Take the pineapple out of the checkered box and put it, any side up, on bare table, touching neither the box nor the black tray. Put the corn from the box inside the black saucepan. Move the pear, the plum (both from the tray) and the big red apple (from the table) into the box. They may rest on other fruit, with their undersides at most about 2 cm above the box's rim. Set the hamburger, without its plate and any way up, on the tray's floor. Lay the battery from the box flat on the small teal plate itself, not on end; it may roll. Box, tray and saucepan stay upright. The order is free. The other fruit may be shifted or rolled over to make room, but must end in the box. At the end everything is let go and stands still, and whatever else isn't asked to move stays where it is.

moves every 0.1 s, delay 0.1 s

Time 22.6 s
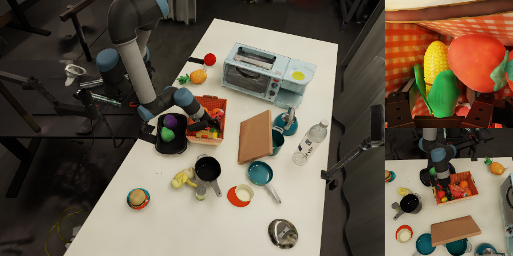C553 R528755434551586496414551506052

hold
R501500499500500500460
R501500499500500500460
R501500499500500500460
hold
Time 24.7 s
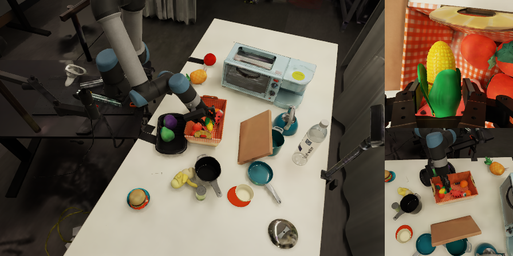C553 R521731434545590500411545496041

R497433500496484512490
R499453500497489509490
R500472500498493505490
R501485500499497502490
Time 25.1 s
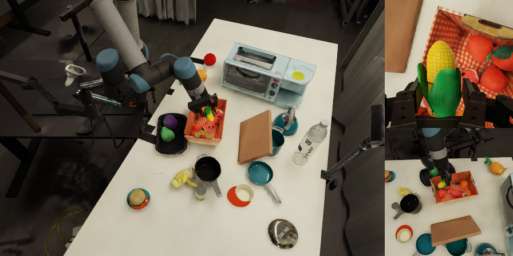C553 R520716434535594502408535483041

R502492500
R502496499
R502498499
hold
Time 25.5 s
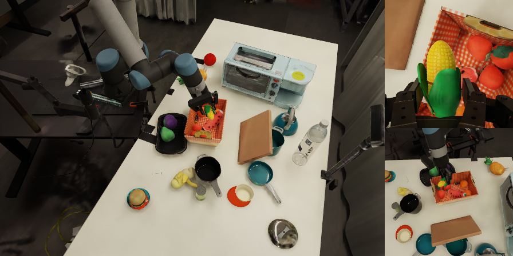C553 R520714434535594502408534482041

hold
hold
hold
hold
R500503493499499501490
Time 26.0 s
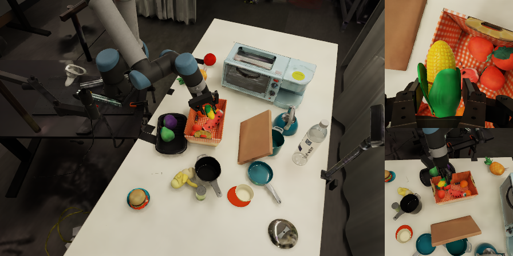C553 R520713434535594502408535482041

R502506475498495505490
R503512448495490509490
R504519418493484514490
R501528392492478518490
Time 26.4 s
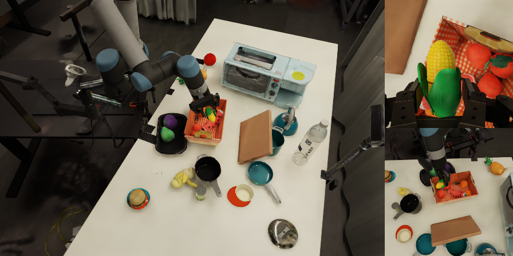C553 R521715427531595501408530476041

R497536375493474521490
R495531399495479517490
R490535398497478518490
R486536404498478518490
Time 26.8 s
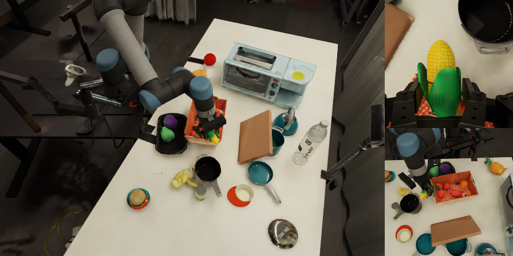C553 R522722400516599499411514457041

R484536410499479517490
R484531426500482514490
R487523449500488510490
R491515469501493506490
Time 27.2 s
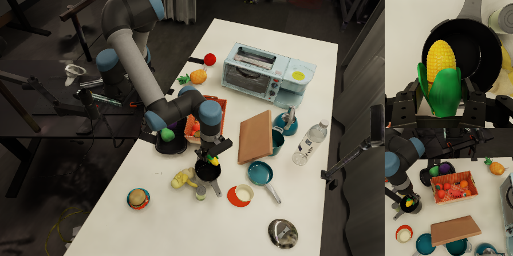C553 R519730380503600499418502443041

R494509484501496503490
R496505492
R497503496
R497502498
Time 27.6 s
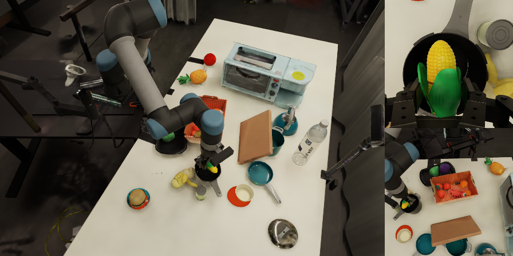C553 R518732376501600500420500440041

R498501499
hold
hold
hold
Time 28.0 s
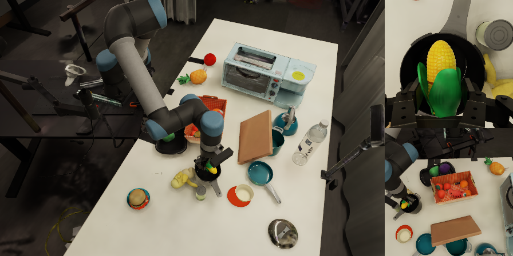C553 R518732376500600500420501440041

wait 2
R500515500
R499544501
R499558502
R498552503
R498538503
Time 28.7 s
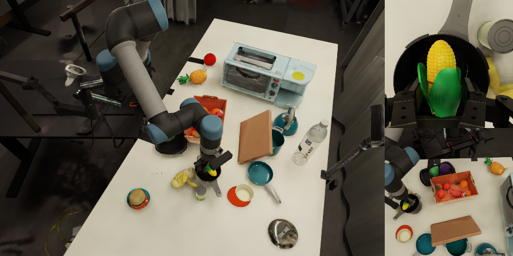C553 R518741376500600500420500440041

R498523503
R499513502
R499507502
R499504502
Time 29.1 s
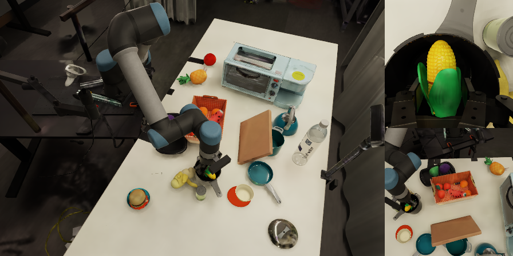C553 R517746376500600500420500440041

hold
hold
hold
R500498500
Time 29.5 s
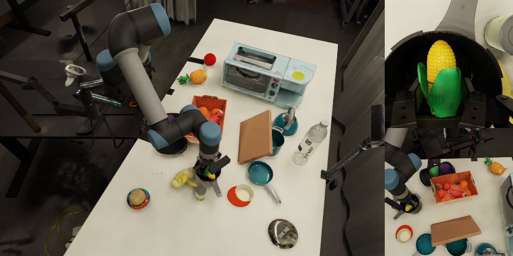C553 R517747377500600501420501440041

R501498499
R501498499
R501498499
R501498499
R501498499
R501498499
R501498499
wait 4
R500499500500500500514
R500499500500500500509
R500500500500500500509
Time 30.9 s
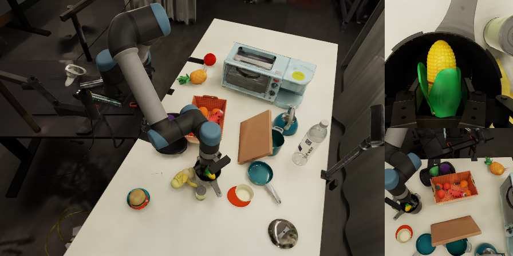C553 R517747376500600500420500440041

R500500500500500500509
R500500500500500500508
hold
R500480500
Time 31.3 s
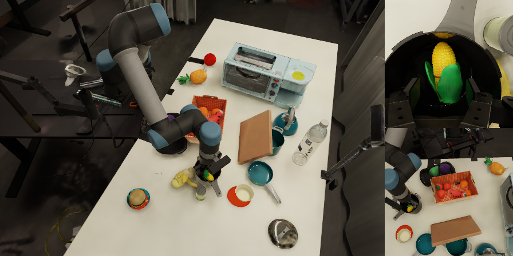C553 R517747376500600500420500440049

R500460500
R500442500500500500529
R500429500500500500529
R500443501500500500529
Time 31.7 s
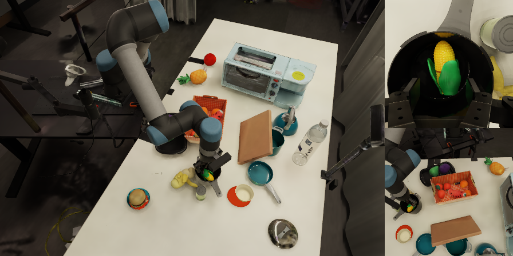C553 R517737376500600500420500440049

R500459501500500500529
R500477501500500500516
R500488501
R500495500
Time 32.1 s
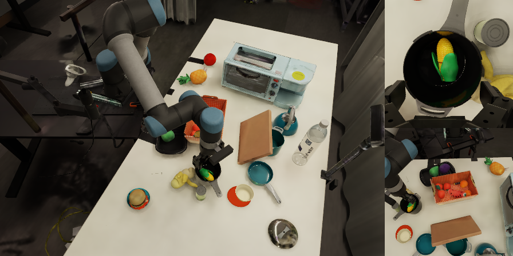C553 R517727376500600500420500440078

R500498500
hold
hold
hold
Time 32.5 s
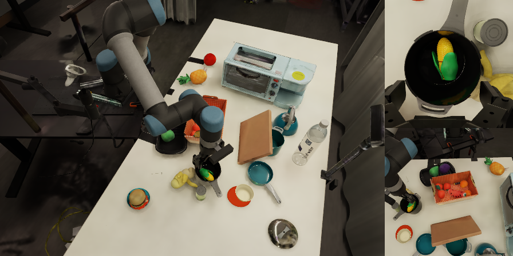C553 R517727376500600500420500440078

hold
R498501502
R492501509499500501500
R484502519498501501500
R473504532497501502500
R462506546495501502500
R451509559494502503500
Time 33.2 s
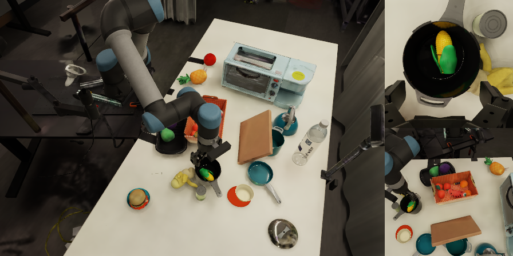C553 R513727381500600498420499440078

R442511571494502503500
R434514580493502503500
R429517587493502503500
R426519591493502503500
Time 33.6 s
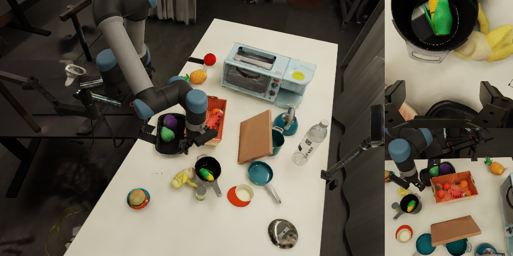C553 R499729398497600493419494442078

R426521591493502503500
R429522588493502503500
R436521580494502503500
R446519568495502502500
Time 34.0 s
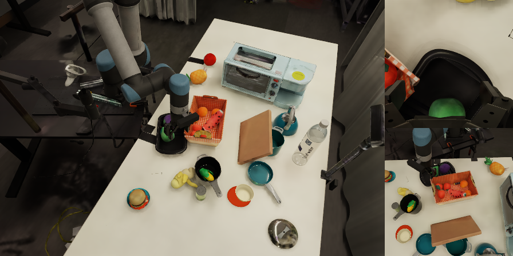C553 R482733418495599487418489444078

R459515551496501502500
R473510534
R484507520
R491504512
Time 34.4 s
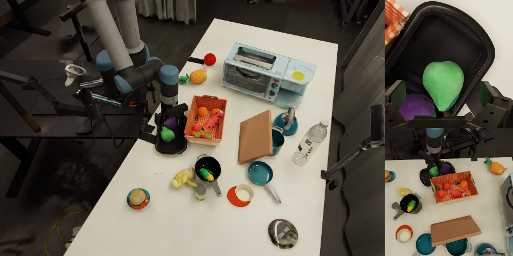C553 R473736430494598484418486445078

R495503507
R497503504
R498502503
R498502502
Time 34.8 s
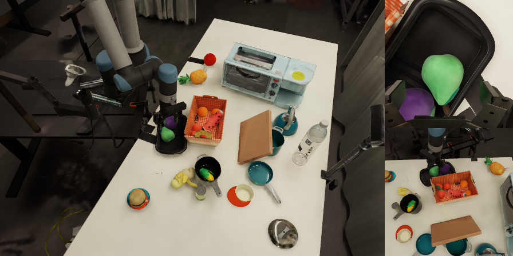C553 R472737431494598483418485445078

R499501501
hold
hold
hold
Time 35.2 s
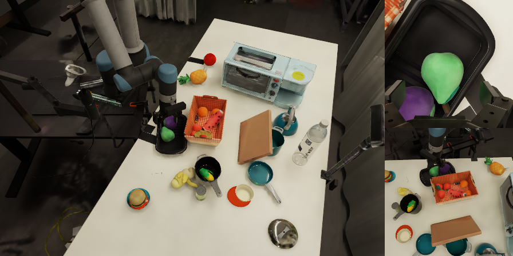C553 R472737431493598483418485445078

hold
R500506499
R500521496500501500500
R499540494
R496557494501502499500
R494563495
R493556497
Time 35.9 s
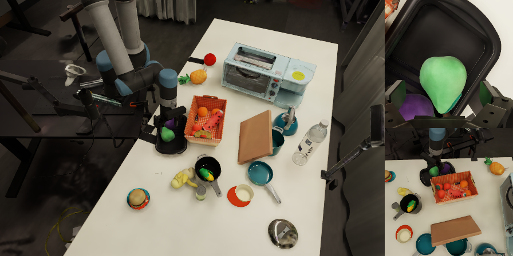C553 R471746430494598483417485446078

R494541499
R496526500
R497515500
R499508500
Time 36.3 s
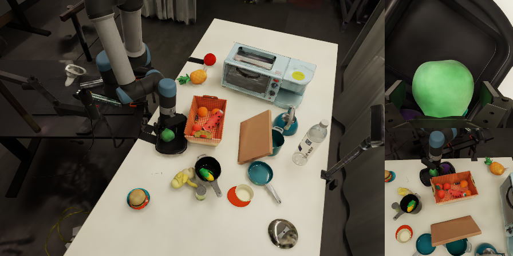C553 R470756429494598484417486446078

R499504500
R499502500
hold
hold
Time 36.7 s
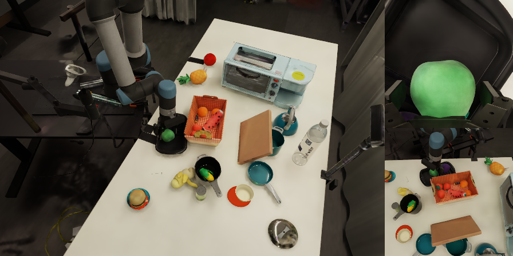C553 R470757429494599484417486446078

hold
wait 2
R501499500499500500460
R501499500499500500460
R501499500499500500460
